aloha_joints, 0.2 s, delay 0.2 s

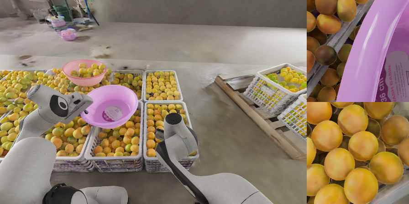R joints 5 -36 36 -142 14 111 100, 281 -37 365, 6 -11 -99, -41 -91 7, 70. L joints 6 -29 24 -130 -14 112 39, 397 496 468, 32 -29 -90, 55 -72 43, 10. Camera -69 64 1083, 69 3 -72, 6 -100 1
[0.108, -0.506, 0.419, -2.274, -0.242, 1.947, 0.682, 0.13, 0.088, -0.623, 0.636, -2.485, 0.249, 1.937, 1.740, 0.90]

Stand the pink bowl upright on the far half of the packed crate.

[0.090, -0.530, 0.359, -2.311, -0.256, 1.980, 0.601, 0.00, 0.088, -0.623, 0.636, -2.485, 0.249, 1.937, 1.740, 0.91]
